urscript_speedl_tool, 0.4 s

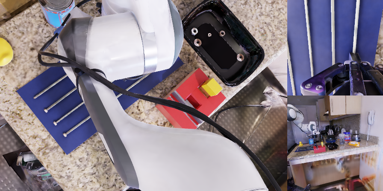R 64 691 213, 0 100 -1, -62 1 79, 3. Camera 708, 19 98 11, 98 -19 0

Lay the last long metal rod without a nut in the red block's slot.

speedl(in_tool([-0.003, -0.033, -0.175, 0.01, -0.02, -0.31]), a=5)
rq_move(254)
